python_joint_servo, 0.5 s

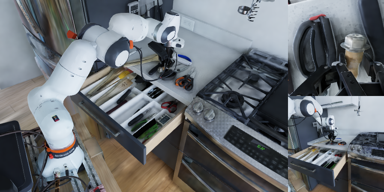R joints 8 42 13 -76 -8 115 18, 685 225 21, -7 0 -100, -5 100 1, 35. Camera 33 -660 873, 35 61 -71, 87 -50 0
arm.servo_j([0.142, 0.731, 0.232, -1.328, -0.137, 2.000, 0.315])
arm.gripper.move(0.035)

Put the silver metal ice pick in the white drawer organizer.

arm.servo_j([0.142, 0.725, 0.234, -1.334, -0.143, 2.000, 0.315])
arm.gripper.move(0.036)
